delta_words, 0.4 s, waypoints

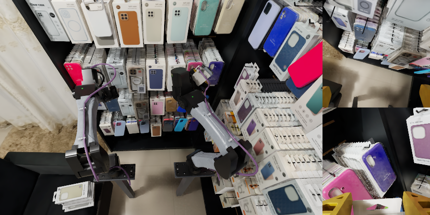R 200 498 558, 67 12 73, 67 34 -66, 50. L -273 624 534, -4 80 60, 93 -19 32, 93. Camera 1192, 2 80 60, 100 -2 0

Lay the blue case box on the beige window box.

R left 53 down 30 near 22 tipaway 9 ccw 7 tipleft 13 close 4 L right 7 up 11 away 21 tipaway 17 ccw 13 tipright 12
